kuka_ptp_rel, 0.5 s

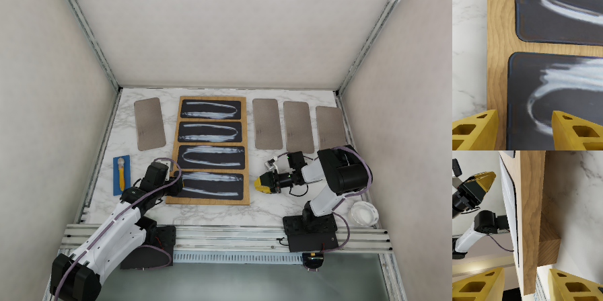R joints 9 93 14 9 -76 22, 158 -119 49, -4 97 -23, -1 -24 -97, 33. L joints -27 40 21 -34 -2 -24, 191 207 74, 55 -26 -79, -14 -96 23, 40. Camera -195 44 979, 49 -5 -87, -8 -100 1

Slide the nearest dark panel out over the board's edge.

R: GRIP(31.6)
L: PTP_REL {A1 0.31, A2 -2.88, A3 -4.90, A4 2.67, A5 0.13, A6 -0.19}
L: GRIP(39.5)
